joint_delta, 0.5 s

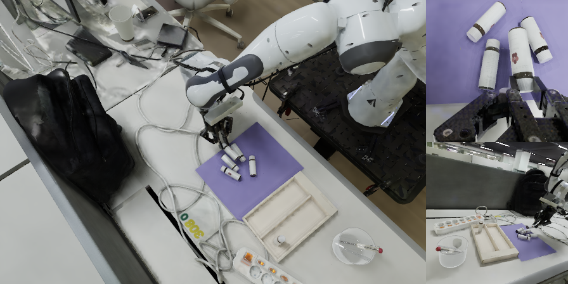R joints -17 47 -24 -99 52 108 21, 509 -257 67, 6 60 -80, 100 -4 4, 23. Camera 847 67 1041, -29 -33 -90, -76 65 1

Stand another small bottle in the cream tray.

R507490491500475483524478
